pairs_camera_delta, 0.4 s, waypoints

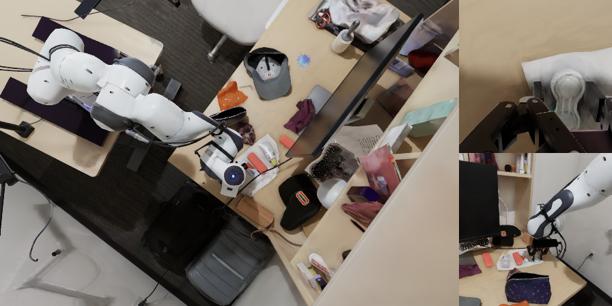R 14 92 1344, -1 5 100, 86 -52 3, 46. Camera 1360, 0 -5 -100

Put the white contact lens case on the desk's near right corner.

position x=+8 y=+6 z=-2 rotation rx=-0.1 ry=+0.4 rz=+0.7 grip=+1
